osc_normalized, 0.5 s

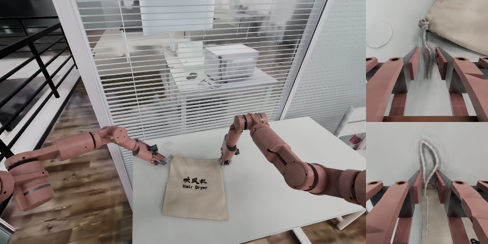R 638 -201 22, 28 -1 -96, -96 2 -28, 20. L 644 105 21, 27 -55 -79, -94 -32 -11, 26. Base. Camera 56 -1 716, 79 0 -61, 0 -100 0

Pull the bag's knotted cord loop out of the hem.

[0.001, -0.003, 0.000, 0.000, 0.000, 0.000, 1.00, -0.005, -0.007, -0.006, -0.002, 0.003, 0.000, 1.00, 0.000, 0.000, 0.000]
